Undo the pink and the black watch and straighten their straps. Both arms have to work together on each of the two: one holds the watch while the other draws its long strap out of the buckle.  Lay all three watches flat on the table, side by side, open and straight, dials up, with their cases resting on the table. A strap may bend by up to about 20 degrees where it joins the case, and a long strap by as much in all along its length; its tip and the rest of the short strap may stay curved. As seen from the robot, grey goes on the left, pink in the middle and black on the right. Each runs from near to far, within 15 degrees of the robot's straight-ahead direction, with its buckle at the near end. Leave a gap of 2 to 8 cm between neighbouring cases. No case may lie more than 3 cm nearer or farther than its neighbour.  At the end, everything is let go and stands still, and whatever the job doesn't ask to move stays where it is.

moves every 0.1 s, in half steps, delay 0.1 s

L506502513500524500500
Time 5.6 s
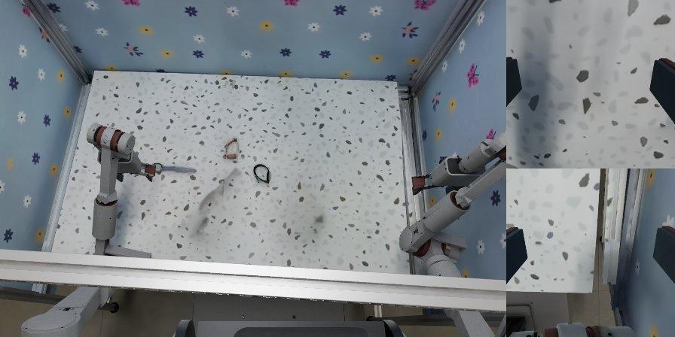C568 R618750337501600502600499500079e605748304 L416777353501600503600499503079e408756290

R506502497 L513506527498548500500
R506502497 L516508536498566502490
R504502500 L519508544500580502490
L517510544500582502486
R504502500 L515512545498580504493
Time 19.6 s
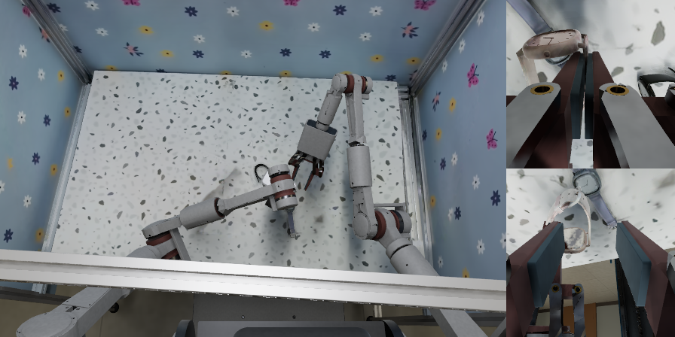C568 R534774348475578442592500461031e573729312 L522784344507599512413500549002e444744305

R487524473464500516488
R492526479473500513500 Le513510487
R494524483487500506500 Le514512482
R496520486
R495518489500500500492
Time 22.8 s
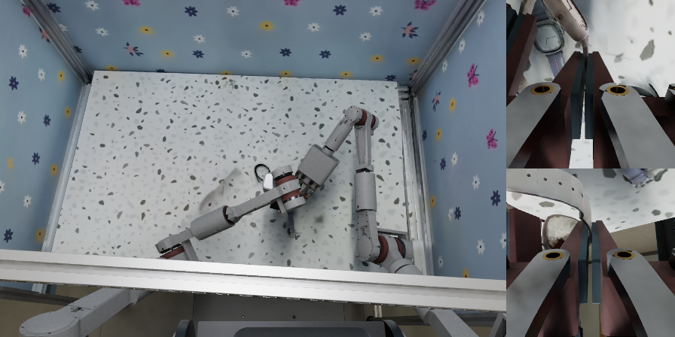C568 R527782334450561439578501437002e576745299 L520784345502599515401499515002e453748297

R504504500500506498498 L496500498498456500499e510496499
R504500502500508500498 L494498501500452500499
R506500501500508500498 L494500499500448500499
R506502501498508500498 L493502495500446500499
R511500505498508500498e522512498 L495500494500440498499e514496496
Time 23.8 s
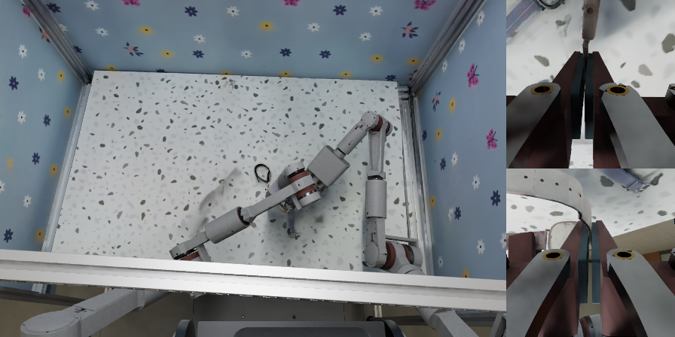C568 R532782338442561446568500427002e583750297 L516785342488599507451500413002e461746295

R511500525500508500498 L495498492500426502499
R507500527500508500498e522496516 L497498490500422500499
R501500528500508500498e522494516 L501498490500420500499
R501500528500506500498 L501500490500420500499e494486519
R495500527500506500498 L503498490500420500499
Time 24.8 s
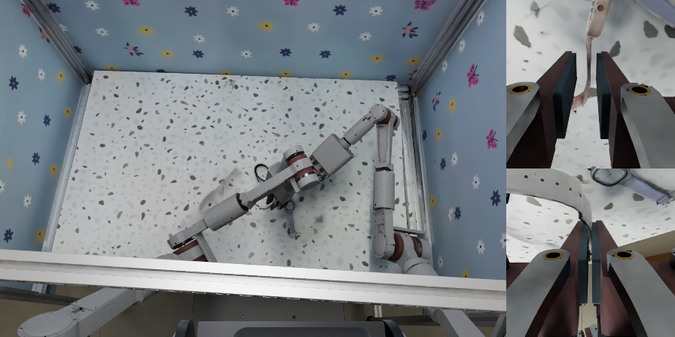C568 R532782349437562453560500420002e587748301 L514784337489599491559499419018e459743300

L469500491
Re512502503 L478500484
Re514504502 L492500485498496500485
L505502487498492500485
L507502491500492500483e493496507
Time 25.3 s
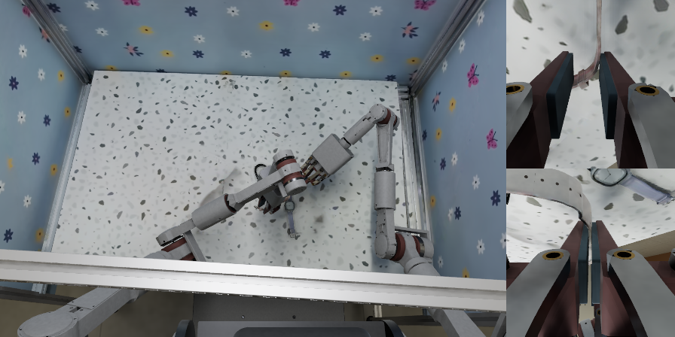C568 R532782349437562453559500419002e588748301 L510784334489599491561500421007e453744302

L504500496500492500493e487494511
R500500500500500500514
R500500500500500500508
R500500500500500500505
hold
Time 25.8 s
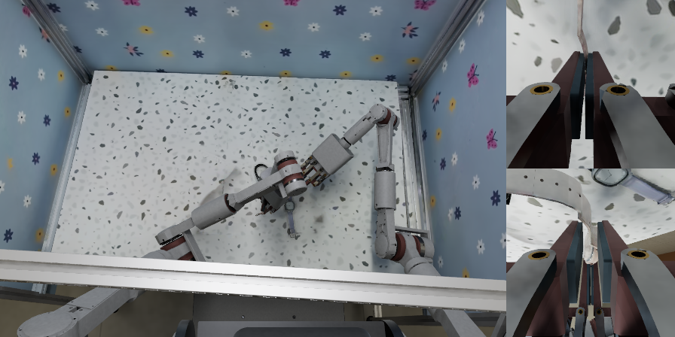C568 R532782349437562453559500419010e588748301 L511784333489599491564500423002e453744303

hold
hold
R509516507519500474500
R520530514538500446500
R522514516527498467500
R526500519505498493500
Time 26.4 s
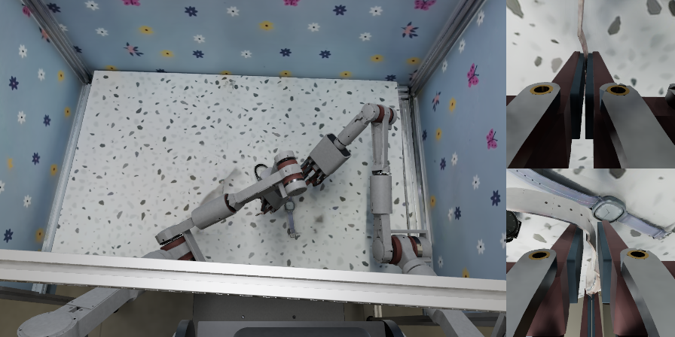C568 R535785351454582466560500420010e588749300 L511784333489599491564500423002e452743303

R535498524 Le489494509
R533496525 Le487494511
R533498525
R533498525e532492519
R518498514500500500490e521496510
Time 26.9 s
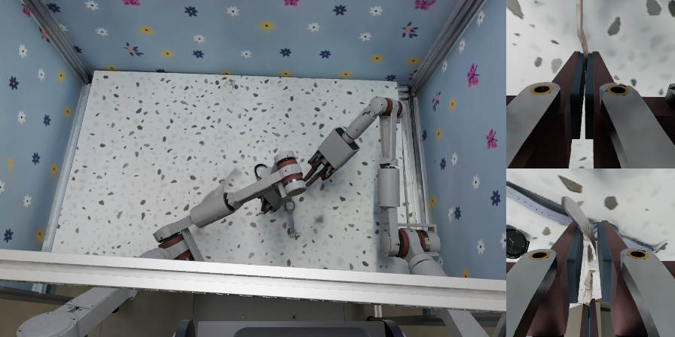C568 R544785358454582465560499420010e592747303 L511784333489599491564500423002e452743304

R506500503500500500490
hold
hold
hold
R504500504 L496500496
R507500505 L493500495
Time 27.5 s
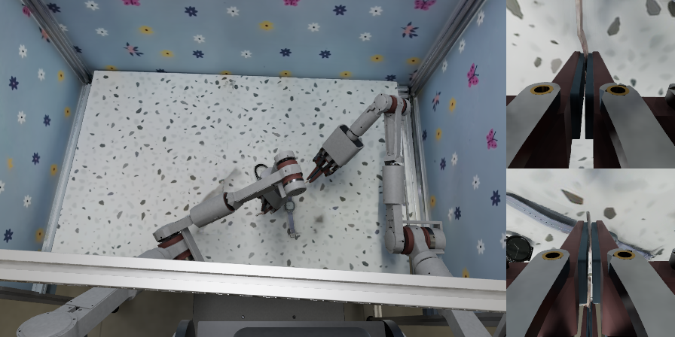C568 R545785358454582465560500420002e594747305 L511784333489599491564500423002e451743304

R509500505 L491500493
R511500507 L491500493
R507502505 L494502497
R502502502 L496502498e490498505
L496502498e493498507
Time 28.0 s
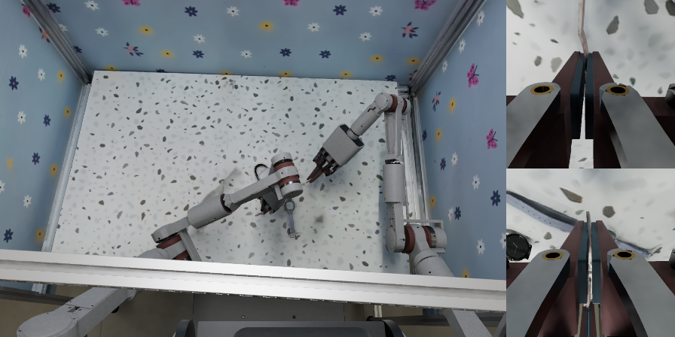C568 R546785358453581464561499420002e595746305 L511783333491599492564499423002e450743304

R504500502 L496500498
R504500502
hold
L496502498
hold
R498500498 L502500504
R491502495 L507500507
R494502497502500500514 L502500504
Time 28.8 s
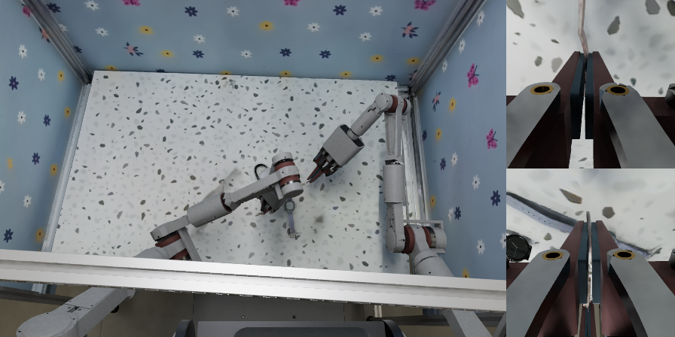C568 R546785358454581465560499420002e595746305 L511784333490599491564500423002e450743305

R498500498500500500514
R500500500500500500512
hold
hold
hold
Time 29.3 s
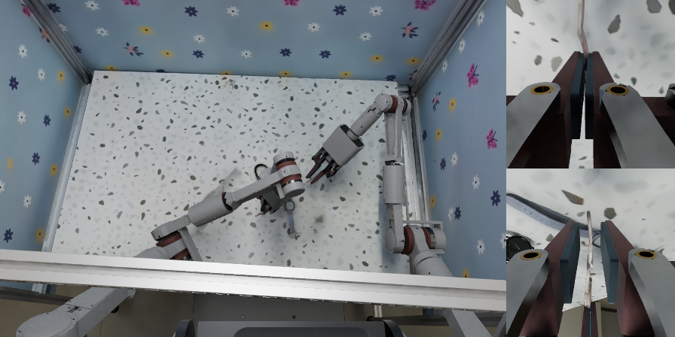C568 R546785359454582465560500420014e595746306 L510784333490599491564500423002e451743305

hold
R507486505500500500509
R515474510500500500509
R522458518500500500516 L522502496493486493499
R529448523500500500512 L541506491484472486499
R518468516502500500508 L559508486479464478499
R505494506 L569508484477456474499e499510490
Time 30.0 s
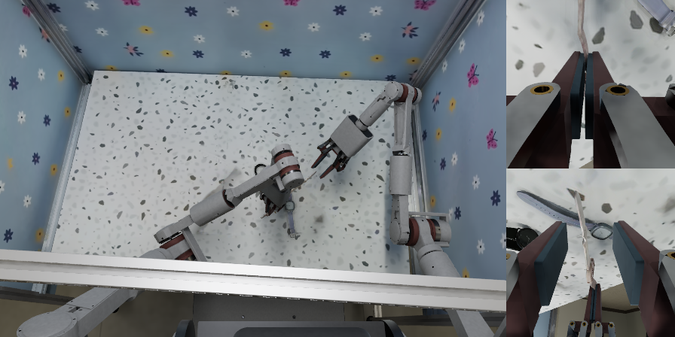C568 R551775363454582466560500420032e597742310 L518785332502598481577486437002e452744302

L570508482479454472499e485516488
L565510487483454470499
L569514484482456468499
L569516484484456468499e469548453
L565524485488454467499e450556445
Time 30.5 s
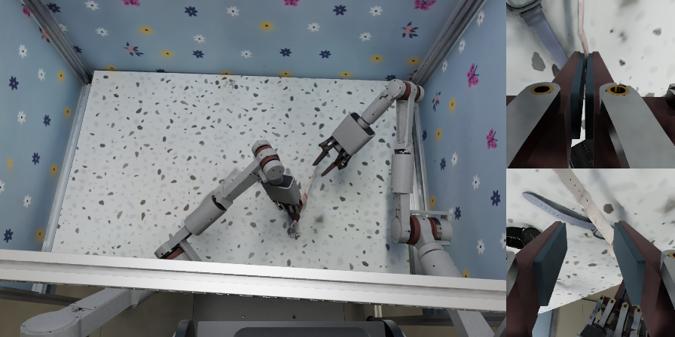C568 R551776363454582466560500420032e597742310 L539787328542587474586452481002e450753291

L555534486492456467499
L547534485495464470499
L537532486495470476499e463542434
L519530490497484488499e455520479
L497532494
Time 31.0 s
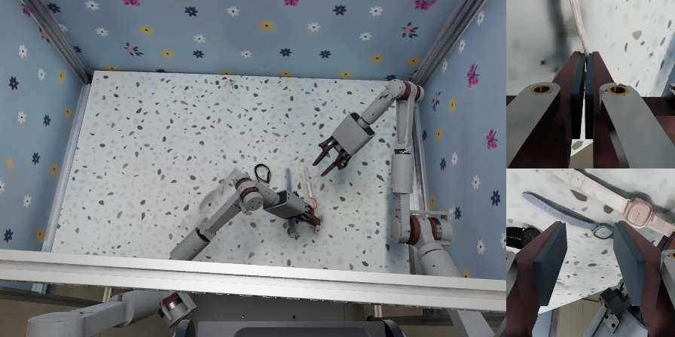C568 R551776363454582466560500420032e597742310 L550796326567573488574433509002e441765276

L498520500
L500514498
L500506500500500500514e474494521
L500500500500500500511e469492528
L490498501500500502514
